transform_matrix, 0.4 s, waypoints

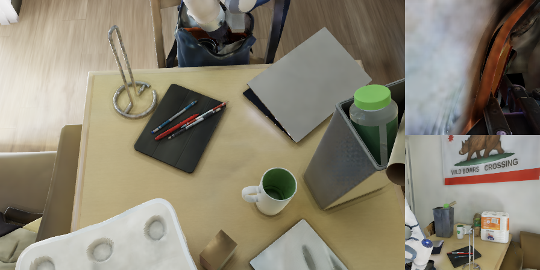R 386 83 -55, -20 35 -92, 98 15 -16, 19. Camera 1281 112 974, -45 -6 -89, -14 99 0
matrix: -0.079 0.977 -0.198 0.386 0.925 0.146 0.350 0.083 0.371 -0.156 -0.915 -0.055; gripper: 0.019

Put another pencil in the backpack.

matrix: -0.316 0.941 -0.119 0.413 0.931 0.332 0.151 0.078 0.182 -0.063 -0.981 0.093
